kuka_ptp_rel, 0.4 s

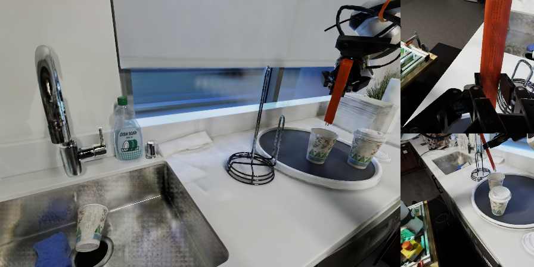R joints -23 38 -6 -61 46 47 44, 535 -67 286, -45 79 -41, 86 51 3, 24. Camera 146 547 392, 84 -36 -41, -37 -93 5

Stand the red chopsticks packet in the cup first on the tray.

PTP_REL {A1 -0.71, A2 1.45, A3 0.14, A4 0.07, A5 0.48, A6 -0.36, A7 -0.30}
GRIP(0.0)
